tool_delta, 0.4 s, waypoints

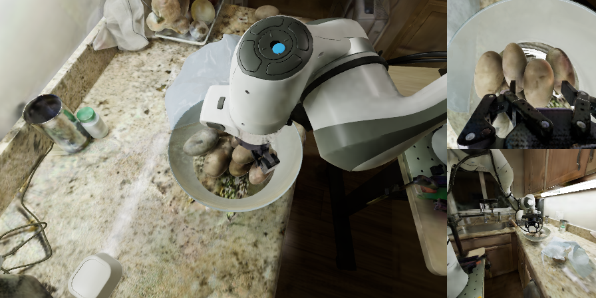R 55 503 262, 2 98 19, 51 16 -85, 76. Camera 585, -1 89 46, 100 1 0

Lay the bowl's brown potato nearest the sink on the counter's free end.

R499500507500499500460
